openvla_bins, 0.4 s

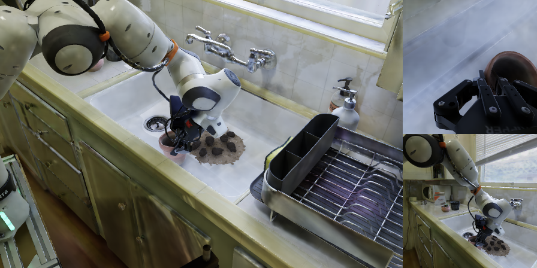R -91 54 1244, -52 63 57, -11 -71 69, 14. Camera 918, 0 -78 -63

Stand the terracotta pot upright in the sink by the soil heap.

128 129 129 129 129 128 0
